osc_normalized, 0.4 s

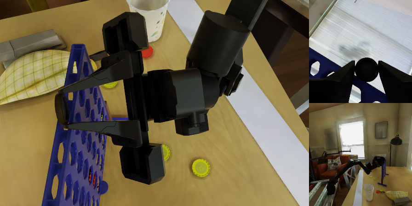R 619 70 260, 85 -24 47, -48 -73 49, 29. Camera 645 225 532, -30 -34 -89, -75 67 0

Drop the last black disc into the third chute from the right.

[-0.002, 0.000, 0.021, 0.000, 0.000, 0.000, -0.03]
